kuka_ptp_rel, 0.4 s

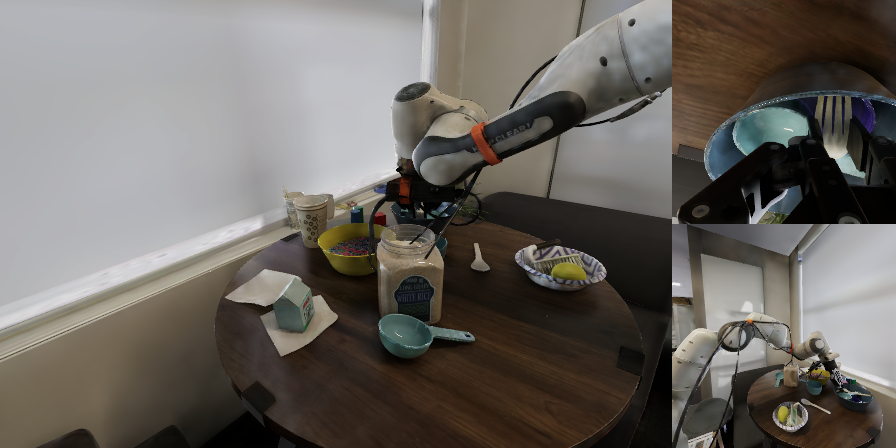R joints 7 29 -9 -85 -25 123 74, 744 -87 62, 19 -41 -90, 88 46 -3, 24. Camera 293 622 393, 68 -62 -38, -70 -71 -8

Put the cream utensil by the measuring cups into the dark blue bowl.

PTP_REL {A1 -0.22, A2 -0.18, A3 0.27, A4 -0.32, A5 -0.52, A6 0.48, A7 0.27}
GRIP(38.9)
